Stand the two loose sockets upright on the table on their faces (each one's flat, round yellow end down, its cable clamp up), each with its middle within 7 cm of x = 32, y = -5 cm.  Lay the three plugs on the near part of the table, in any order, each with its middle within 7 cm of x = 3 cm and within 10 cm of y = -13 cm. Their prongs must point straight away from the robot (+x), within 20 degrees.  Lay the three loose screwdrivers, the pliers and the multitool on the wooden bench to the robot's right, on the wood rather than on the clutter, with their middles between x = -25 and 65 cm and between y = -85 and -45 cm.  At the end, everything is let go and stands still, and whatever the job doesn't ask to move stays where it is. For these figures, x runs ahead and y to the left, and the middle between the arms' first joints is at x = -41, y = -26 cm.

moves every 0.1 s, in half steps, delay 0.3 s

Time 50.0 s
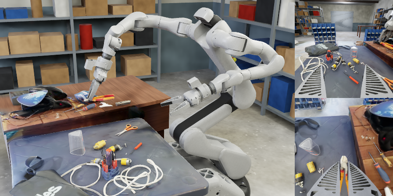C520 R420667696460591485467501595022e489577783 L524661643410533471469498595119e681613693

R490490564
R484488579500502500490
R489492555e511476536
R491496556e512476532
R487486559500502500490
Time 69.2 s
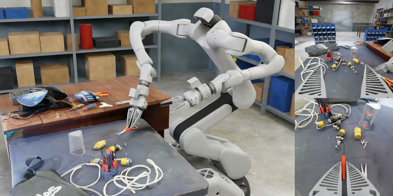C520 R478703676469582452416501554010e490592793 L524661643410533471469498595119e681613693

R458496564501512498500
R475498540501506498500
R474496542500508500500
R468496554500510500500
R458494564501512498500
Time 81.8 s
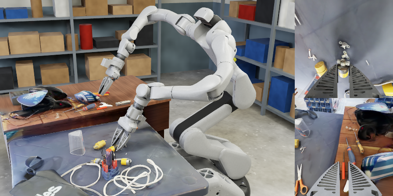C520 R430676742452582468446501584023e513573835 L461715639452587490565527429034e575614613

L502484501500500500506
L500468500
L498440499
L500422500
L498448499
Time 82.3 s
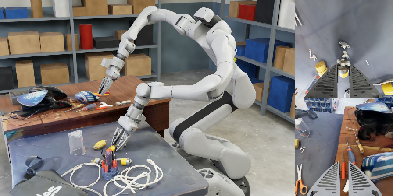C520 R430676742452582468446501584023e513573835 L461714640453587490566527430034e575614613

L498482499
hold
hold
hold
hold
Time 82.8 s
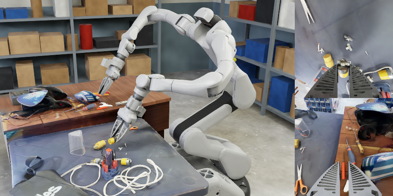C520 R430676742452582468446501584023e513573835 L461703639452587490565527430034e576610611

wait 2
L473502486507496511500
L447506470515492522500
L465510466510492514500
L472512465512492515500
L451506465520490526500
L452514455524488528500
L456518457525488526500
L478514471542462513500
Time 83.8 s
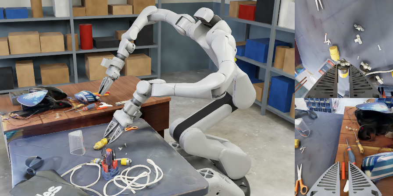C520 R430676742452582468446501584023e513573835 L450702636439579498562546437034e579611610

L498512487562438499500
L506514500570432495500
L507516505570432495500
L507520505568432493500
L509520505570432493500e511570540
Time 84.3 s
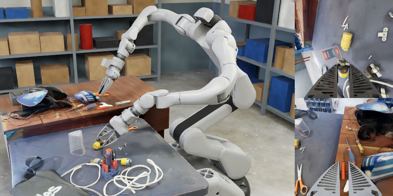C520 R430676742452582468446501584023e513573835 L442702629428569504568572483034e584618612

L508516507570432495500e509574548
L513526517572434494500
L507520515572432494500
L506518513570432493500
L485518505556460505500
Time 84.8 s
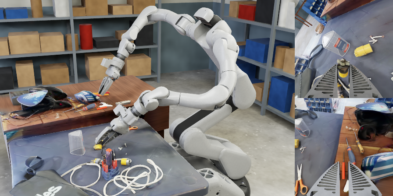C520 R430676742452582468446501584023e513573835 L441702629428569503554553565034e587632620

L463520495538486520500
L455522478528494523500
L461522480523496519500
L466514482518496515500
L473514486515498512500
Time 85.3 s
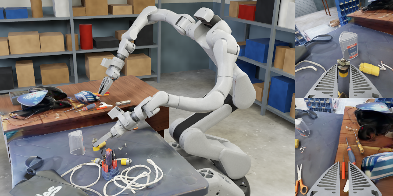C520 R430676742452582468446501584023e513573835 L436703627421561509522514597034e586644631

L478516490512498508500
L484516492509498505500
L487512495507500505500
L491508495505500504500
L495510496
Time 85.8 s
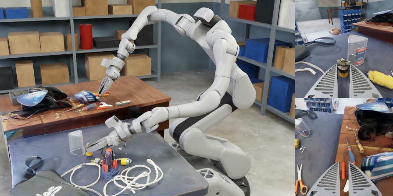C520 R430676742452582468446501584023e513573835 L429706623415550515519502598034e582644633

L498514499
L499516502
L501516504
L501514503
L502510501500500500524
